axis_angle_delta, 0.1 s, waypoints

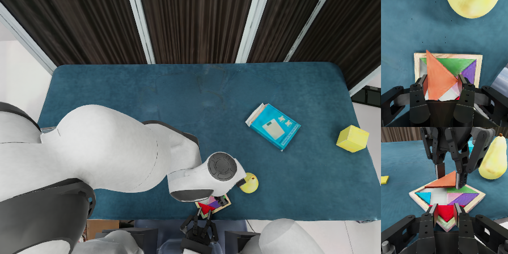R 133 -47 26, 87 -25 -42, -27 -96 1, 27. L 214 -80 40, -3 -2 -100, -87 -50 4, 46. Camera 103 -9 866, 40 2 -91, 3 -100 -1

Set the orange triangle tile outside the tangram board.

right position: -1.0 -0.1 -2.8; rotation: 0.23 0.97 -0.08 4.7; gripper: 2.7
left position: 5.6 1.0 0.4; rotation: 0.54 -0.80 -0.26 2.1; gripper: 0.6
